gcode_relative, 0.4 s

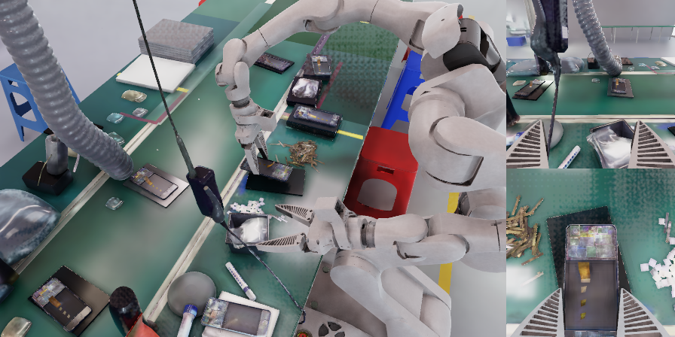R 438 -77 66, -27 1 -96, 1 100 1, 72. L 281 256 201, 93 -1 -38, -1 -100 0, 119. Camera 88 835 1020, 27 -65 -71, -92 -38 0

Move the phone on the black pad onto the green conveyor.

T1 G91 G1 X26.6 Y-6.9 Z11.5 A0.1 B-0.1 C-16.7 S60.4
